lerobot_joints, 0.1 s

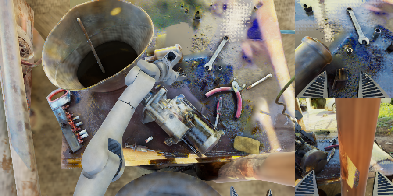R joints -142 4 7 -161 6 1 7, 288 -251 143, 94 2 -35, 1 -100 -3, 119. L joints -18 11 55 -40 -32 51 -30, 773 30 54, 45 -41 -79, -64 -77 3, 64. Camera 257 89 1132, 32 6 -94, 11 -99 -2
{"right_j1.pos": -142.3, "right_j2.pos": 4.3, "right_j3.pos": 7.0, "right_j4.pos": -160.5, "right_j5.pos": 6.4, "right_j6.pos": 1.0, "right_j7.pos": 7.4, "right_grip.pos": 99, "left_j1.pos": -18.2, "left_j2.pos": 11.4, "left_j3.pos": 55.2, "left_j4.pos": -40.3, "left_j5.pos": -31.7, "left_j6.pos": 50.8, "left_j7.pos": -29.9, "left_grip.pos": 53}

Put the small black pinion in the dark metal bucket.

{"right_j1.pos": -142.3, "right_j2.pos": 4.3, "right_j3.pos": 7.0, "right_j4.pos": -160.5, "right_j5.pos": 6.4, "right_j6.pos": 1.0, "right_j7.pos": 7.4, "right_grip.pos": 99, "left_j1.pos": -16.4, "left_j2.pos": 10.1, "left_j3.pos": 54.8, "left_j4.pos": -37.3, "left_j5.pos": -31.3, "left_j6.pos": 46.2, "left_j7.pos": -28.6, "left_grip.pos": 55}
